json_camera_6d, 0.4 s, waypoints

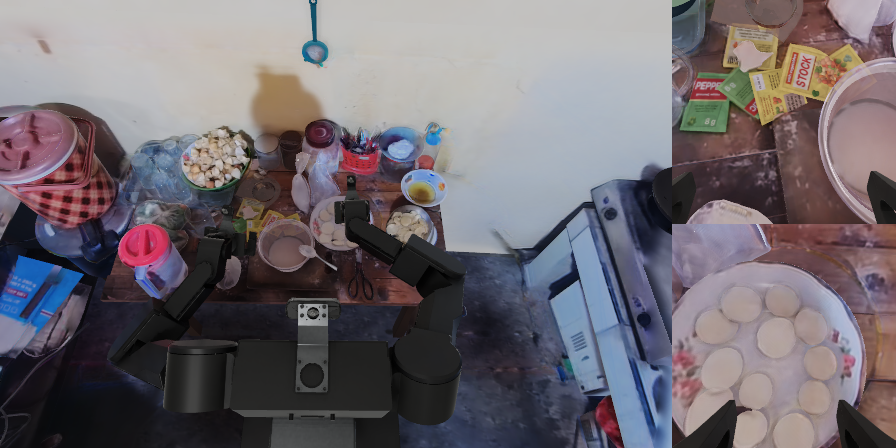R 46 -35 1279, -3 1 100, 100 -4 3, 58. L -289 38 1187, 12 -16 98, 99 12 -10, 99. Camera 1219, 1 -51 -86
{"right": {"position": [0.046, -0.035, 1.279], "rotation": [-0.039, -0.999, 0.013, 0.999, -0.038, 0.029], "gripper": 0.058}, "left": {"position": [-0.289, 0.038, 1.187], "rotation": [0.096, -0.980, -0.172, 0.988, 0.115, -0.104], "gripper": 0.099}}

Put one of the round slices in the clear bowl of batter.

{"right": {"position": [0.035, -0.030, 1.373], "rotation": [0.300, -0.954, -0.024, 0.939, 0.300, -0.167], "gripper": 0.059}, "left": {"position": [-0.334, 0.059, 1.133], "rotation": [0.253, -0.911, -0.327, 0.918, 0.332, -0.216], "gripper": 0.099}}
